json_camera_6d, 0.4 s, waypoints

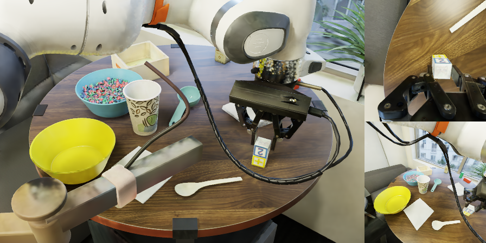R 174 43 799, 0 79 61, -91 -25 33, 40. Camera 583, 0 -79 -61
{"arm": {"position": [0.174, 0.043, 0.799], "rotation": [-0.411, 0.556, -0.722, -0.912, -0.251, 0.326], "gripper": 0.040}}

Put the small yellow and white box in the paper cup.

{"arm": {"position": [0.171, 0.040, 0.796], "rotation": [-0.411, 0.551, -0.726, -0.911, -0.249, 0.328], "gripper": 0.000}}
